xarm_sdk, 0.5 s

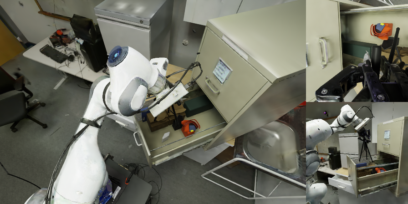R 478 -255 587, 45 -38 -81, -62 52 -59, 17. Camera 108 -350 1098, 49 28 -82, 50 -87 0
arm.set_servo_cartesian([477.9, -254.8, 587.0, -143.9, -0.3, -129.9])
arm.set_gripper_position(174)

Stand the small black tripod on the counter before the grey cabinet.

arm.set_servo_cartesian([473.4, -203.9, 668.3, -145.4, -1.0, -129.4])
arm.set_gripper_position(0)
